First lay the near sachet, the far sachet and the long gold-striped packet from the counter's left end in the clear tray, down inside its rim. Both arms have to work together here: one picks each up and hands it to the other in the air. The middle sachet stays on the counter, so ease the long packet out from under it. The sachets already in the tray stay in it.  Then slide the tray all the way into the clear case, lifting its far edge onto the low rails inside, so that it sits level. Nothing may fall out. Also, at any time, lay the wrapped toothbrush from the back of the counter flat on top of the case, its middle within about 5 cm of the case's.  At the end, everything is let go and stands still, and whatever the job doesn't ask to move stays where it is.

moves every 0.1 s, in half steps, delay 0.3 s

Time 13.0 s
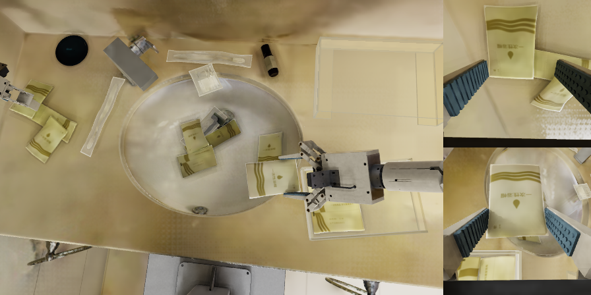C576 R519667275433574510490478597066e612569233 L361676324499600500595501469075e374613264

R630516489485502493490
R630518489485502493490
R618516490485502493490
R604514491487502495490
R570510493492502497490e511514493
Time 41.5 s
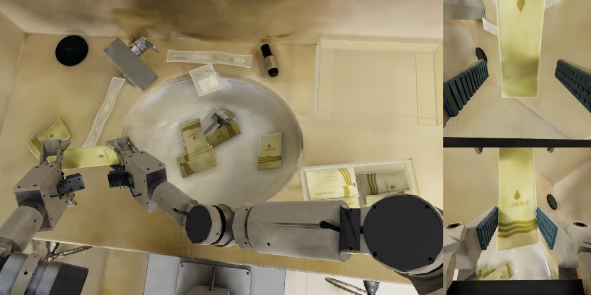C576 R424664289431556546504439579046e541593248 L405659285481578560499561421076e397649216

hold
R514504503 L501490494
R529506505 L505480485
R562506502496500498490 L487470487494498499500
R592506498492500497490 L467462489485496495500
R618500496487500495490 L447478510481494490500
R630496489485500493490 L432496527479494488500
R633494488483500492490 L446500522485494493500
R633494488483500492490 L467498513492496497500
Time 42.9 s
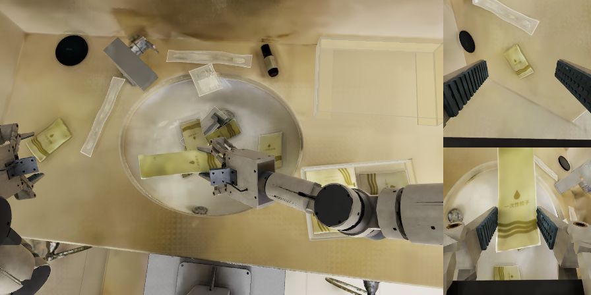C576 R479664283437571530498459591046e584574248 L390653286484589543508545411076e399640230

R633502488485500491490
R633506488485500491490
R633508488483500492490
R633510488483502492490
R633512486483502492490
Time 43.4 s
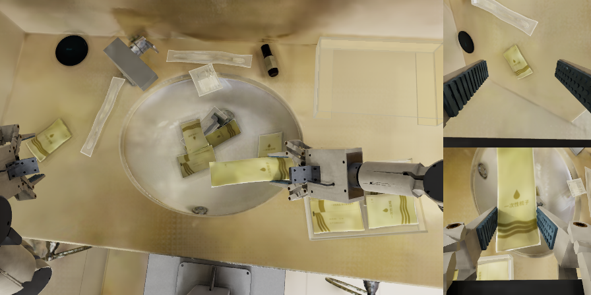C576 R515665278442580517495475597046e603561237 L390653286484589543508545411076e399640230

R633512486483500494490 Le507498493
R631512486485500493490 Le507498493
R617512488485500491490
R605510489487500493490
R572508493491500495490
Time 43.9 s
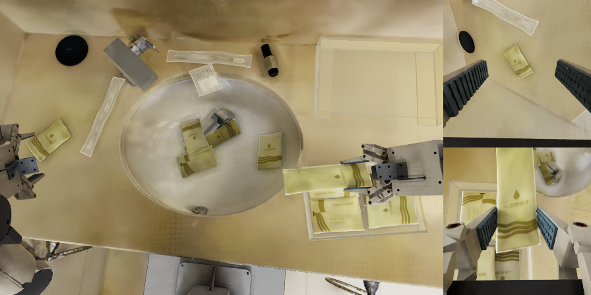C576 R551668274448585504494492600046e613557228 L390653286484589543508545411076e400639229

R542506494494500497490
R520502496
R506502499
hold
hold
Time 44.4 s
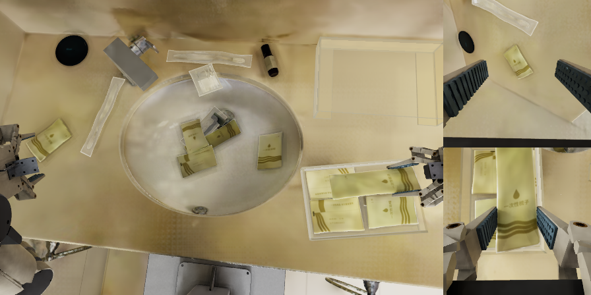C576 R567670272451587497494500600046e615558226 L390653286484589543508545411076e400639229

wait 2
R500510500
R500520500
R498530502
R499536506
R501530506
R501524506
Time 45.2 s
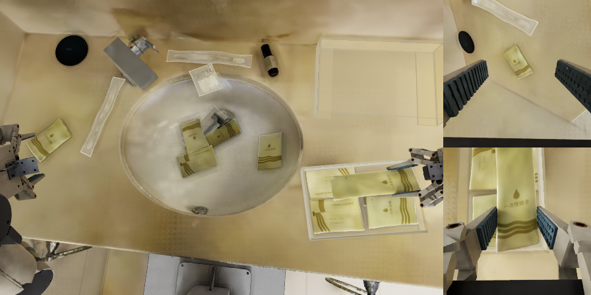C576 R568674272451587497494500600046e615561227 L390653286484589543508545411076e400639229

R498512504500500500514
R498502500500500500510
R500500500500500500507
hold
hold
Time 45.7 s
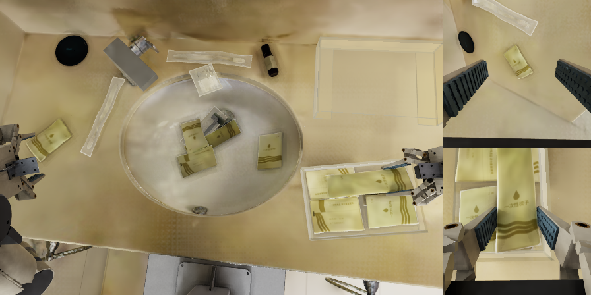C576 R567679273451587497494500600055e615565229 L390653286484589543508545411076e400639229

hold
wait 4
R500488500
R500476498
R494466479501500492495
R488458459502500482495
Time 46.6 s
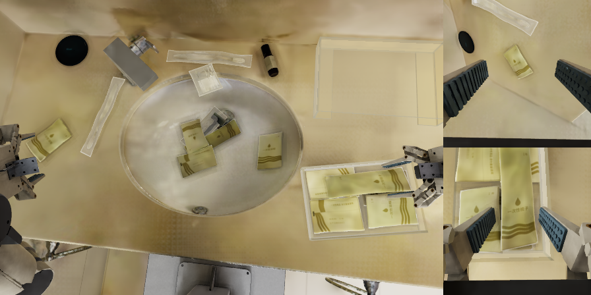C576 R567678273451587497494500600056e614562229 L390653286484589543508545411076e400639229

R475480430504498463484
R464504405505498447486
R464506407503498449482
R471506419501496456490
R482506444501496470491
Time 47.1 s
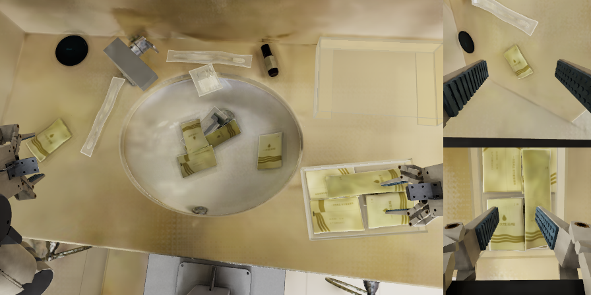C576 R562673258476597499494500600040e603547226 L390653286484589543508545411076e400639229

R491504469500498482500
R495502486501500492500
hold
hold
hold
